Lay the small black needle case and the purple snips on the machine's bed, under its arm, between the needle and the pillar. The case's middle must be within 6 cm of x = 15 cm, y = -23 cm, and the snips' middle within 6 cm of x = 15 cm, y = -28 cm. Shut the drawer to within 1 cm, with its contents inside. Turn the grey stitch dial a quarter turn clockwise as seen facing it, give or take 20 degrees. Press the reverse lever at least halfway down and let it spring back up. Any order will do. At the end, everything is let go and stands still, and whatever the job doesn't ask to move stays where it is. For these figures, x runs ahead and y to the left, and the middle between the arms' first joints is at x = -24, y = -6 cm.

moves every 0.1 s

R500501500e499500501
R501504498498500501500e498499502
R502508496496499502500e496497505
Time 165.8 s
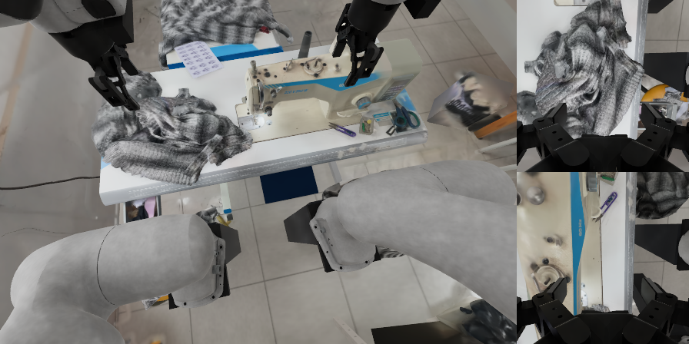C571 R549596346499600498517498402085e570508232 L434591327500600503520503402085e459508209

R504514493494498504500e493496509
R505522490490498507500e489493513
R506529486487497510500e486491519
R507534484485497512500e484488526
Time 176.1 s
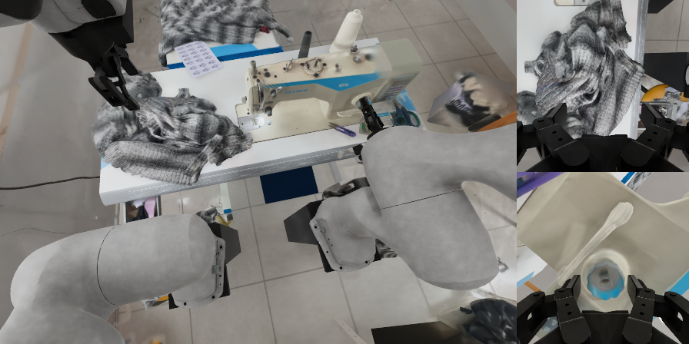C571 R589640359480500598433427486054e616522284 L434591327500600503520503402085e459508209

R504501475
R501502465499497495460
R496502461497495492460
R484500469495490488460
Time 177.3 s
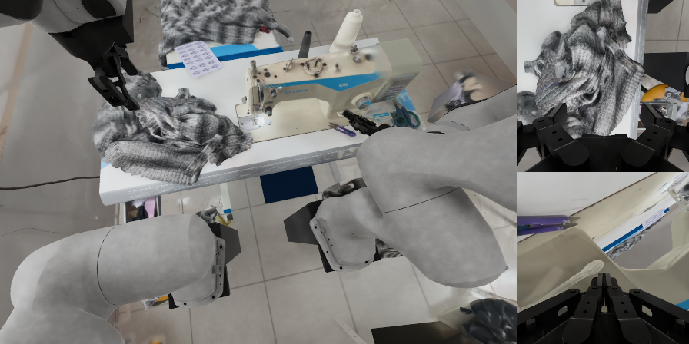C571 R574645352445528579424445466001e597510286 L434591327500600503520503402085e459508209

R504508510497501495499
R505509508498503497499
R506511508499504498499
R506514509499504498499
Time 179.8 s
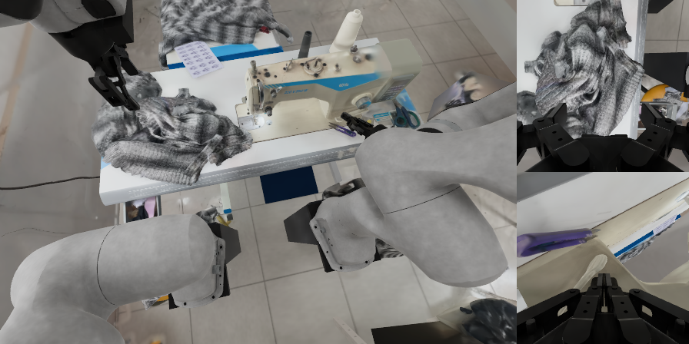C571 R576653355448531580421447469001e603515290 L434591327500600503520503402085e459508209

R495476492
R498475476498498497499
R502474461497496494499
R503477460496496495499
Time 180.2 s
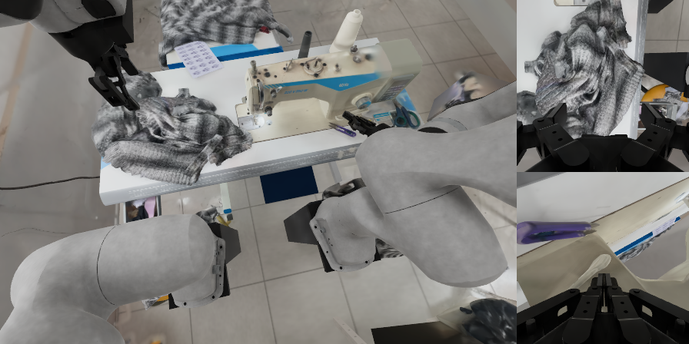C571 R577650353448532579420450468001e600512288 L434591327500600503520503402085e459508209

R507488451493494491514
R508499445491491488513
R504502451492491489511
R500504461492489487514
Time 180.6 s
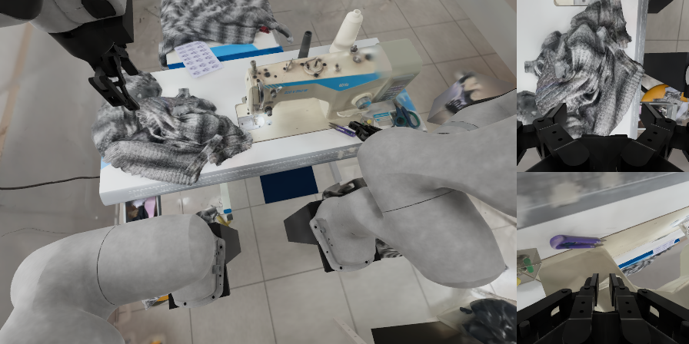C571 R582651343448544574416458466014e593508283 L434591327500600503520503402085e459508209

R496506468493486484514
R492508478493483481529
R488508488493480479516
R486507498493480478515
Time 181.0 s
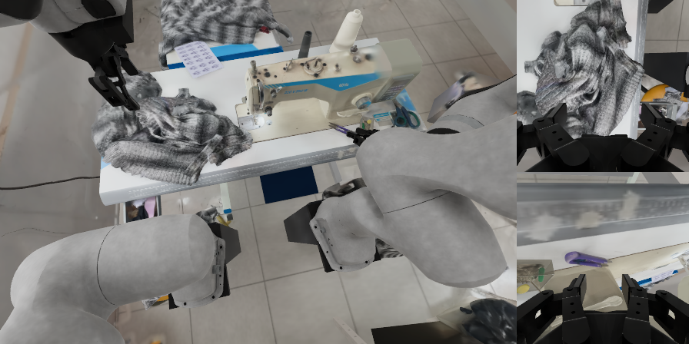C571 R583656340449558563414471457042e589506284 L434591327500600503520503402085e459508209

R488506506494482479500
R491502505496487483500
R494501504497489485500
R498500501497491486500
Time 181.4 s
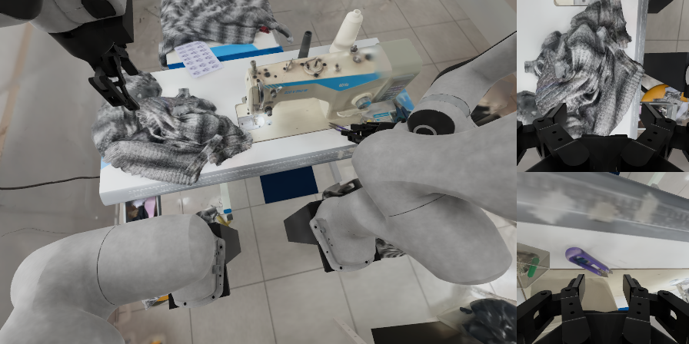C571 R580659344450568554417482447044e584506287 L434591327500600503520503402085e459508209

R500500500497492486500
R500499500497493488500
R501499499497493487500
R503500498497493486500
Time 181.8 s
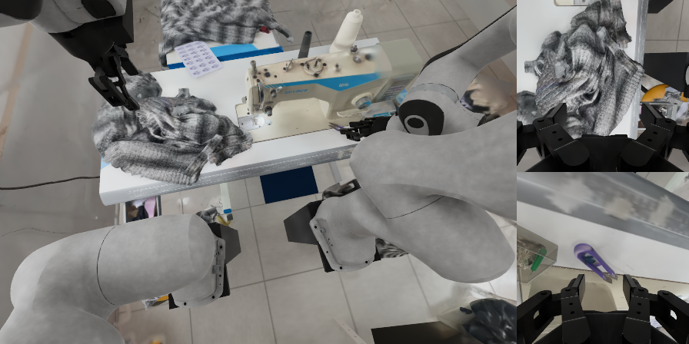C571 R581661347455575548420489442044e582506289 L434591327500600503520503402085e459508209

R504500498497493485500
R503499497498493487500
R502498495499495491500
R502497493499497495500
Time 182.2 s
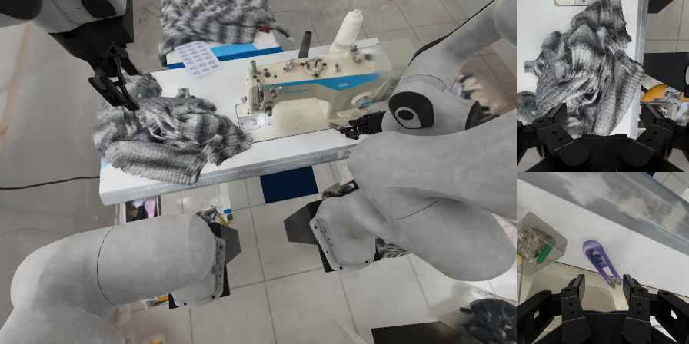C571 R581662349462582543423498437044e580506290 L434591327500600503520503402085e459508209

R503497491500499497500
R503497491
R503496491
R502496491
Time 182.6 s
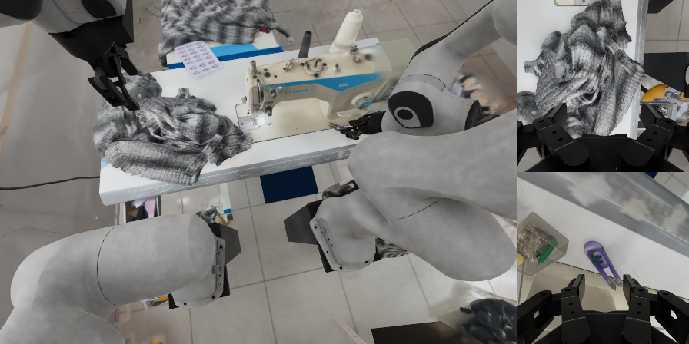C571 R581662349463582543423498436044e579505290 L434591327500600503520503402085e459508209

R502496492
R502496493
R501496495
R501497497
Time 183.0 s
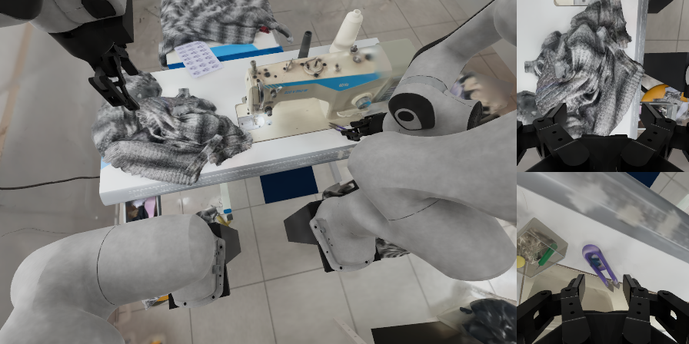C571 R582661347464583543423500436044e577505289 L434591327500600503520503402085e459508209

hold
R498499501
R498500502
R498501502
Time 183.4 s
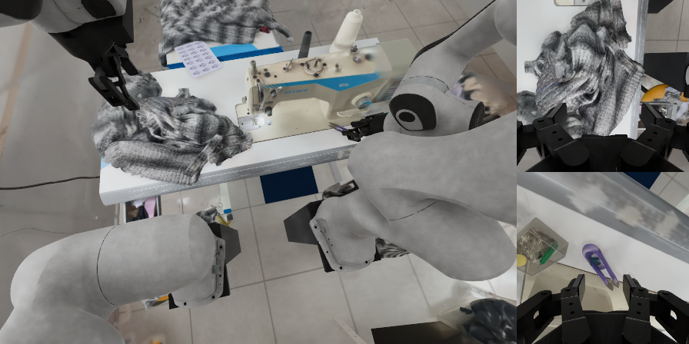C571 R582661346464583543423500436044e576504288 L434591327500600503520503402085e459508209

R499501501
R499502501
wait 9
R500504502
R500507504
R500508505
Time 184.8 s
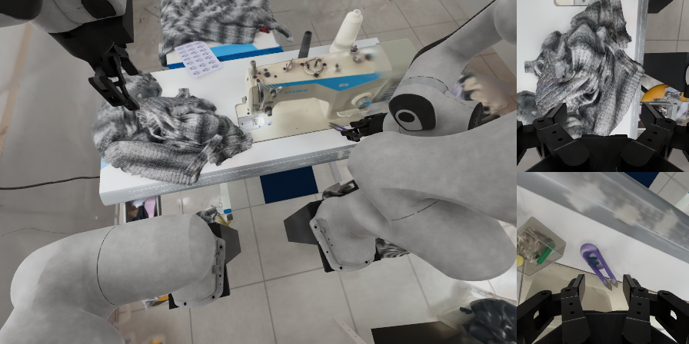C571 R581661346463582543423499436044e577504289 L434591327500600503520503402085e459508209

R501509505
R503510504
R504510504
R504509503
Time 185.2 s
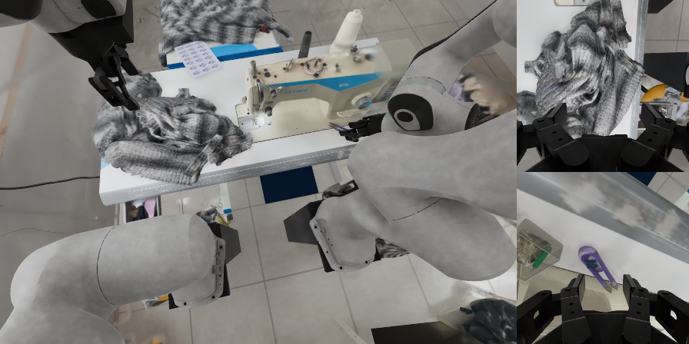C571 R581663347462582543423498436044e580506291 L434591327500600503520503402085e459508209

R504508503
R504506503
R504505503
R504504504
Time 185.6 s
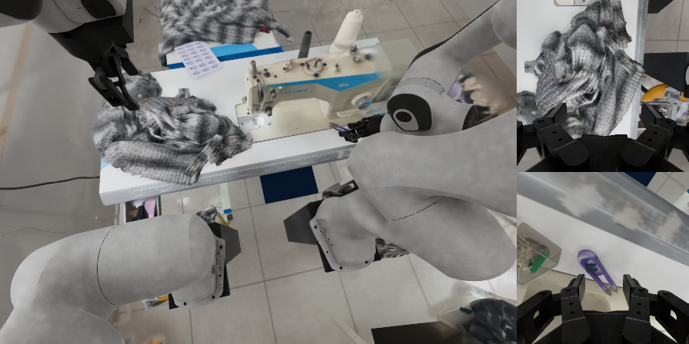C571 R581664347462582543423497436044e581506292 L434591327500600503520503402085e459508209

R504503504
R504503503
R504503503
R503503502
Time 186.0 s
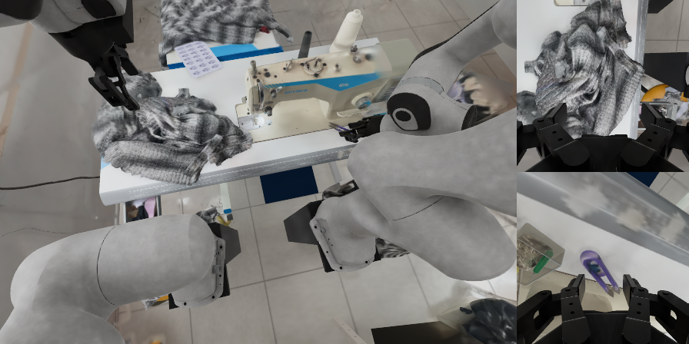C571 R581664347463582543423499436044e582507292 L434591327500600503520503402085e459508209

R502502502
hold
hold
hold
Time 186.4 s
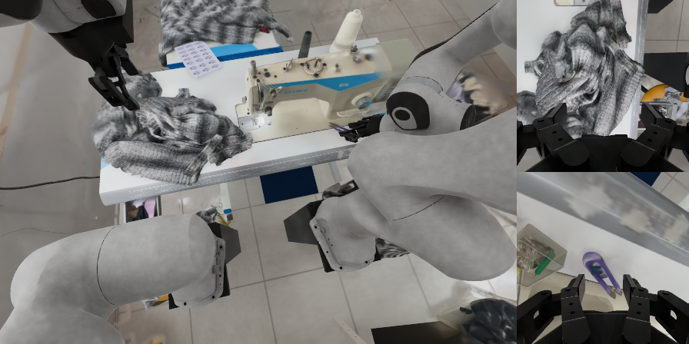C571 R582665348463583543423499436044e583507293 L434591327500600503520503402085e459508209

hold
hold
R500499499500500500460
R500499499500500500460
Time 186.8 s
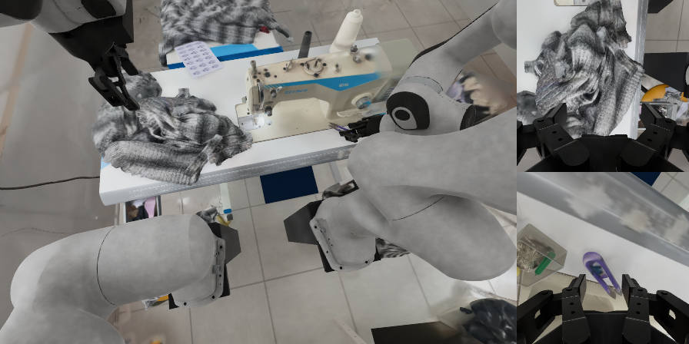C571 R582665348463583543423499436042e583507293 L434591327500600503520503402085e459508209

R500499499500500500460
R500499499500500500473
R500499499500500500480
R500499499500500500480
